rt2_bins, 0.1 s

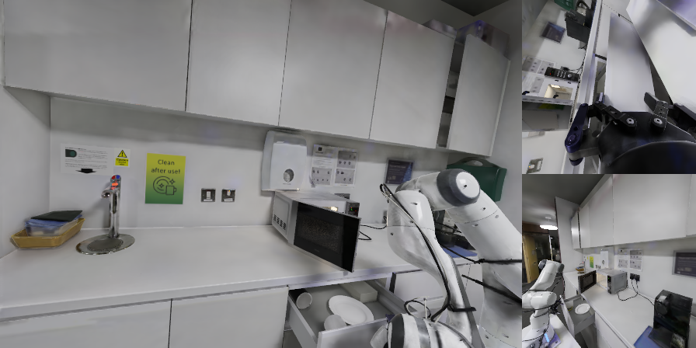R 211 181 -86, 57 -77 -29, -43 3 -90, 88. Camera -119 958 480, 86 -50 -9, -49 -87 10

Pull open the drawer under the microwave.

0 130 130 139 133 128 123 0
